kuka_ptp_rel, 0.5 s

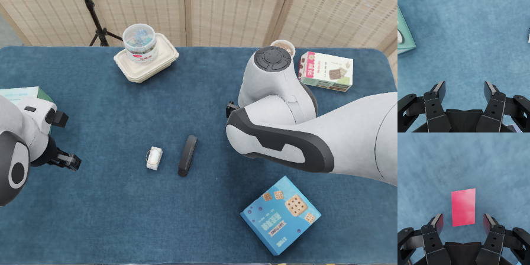R joints -18 30 30 -122 -26 144 7, 551 -124 56, -2 -2 -100, -36 -93 3, 60. L joints 3 -13 11 -157 4 145 -25, 378 341 152, 0 0 -100, -16 -99 0, 58. Camera 227 -2 827, 36 2 -93, 8 -100 1

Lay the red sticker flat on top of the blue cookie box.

R: PTP_REL {A1 0.23, A2 0.91, A3 -0.58, A4 0.14, A5 -0.84, A6 0.84, A7 0.24}
R: GRIP(59.6)
L: GRIP(57.8)
